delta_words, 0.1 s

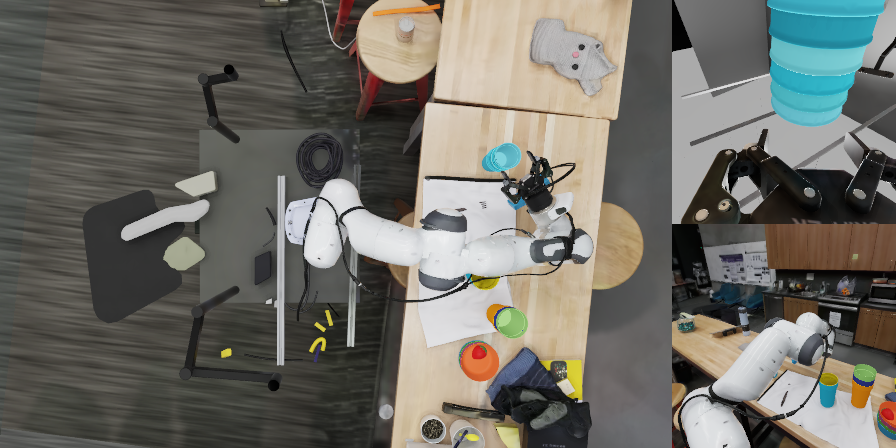R 469 1750 179, -57 -40 72, -78 0 -62, 88. Camera 2015, -2 100 0, 100 2 0

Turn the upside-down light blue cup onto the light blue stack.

R right 14 up 26 near 14 tipleft 1 close 1
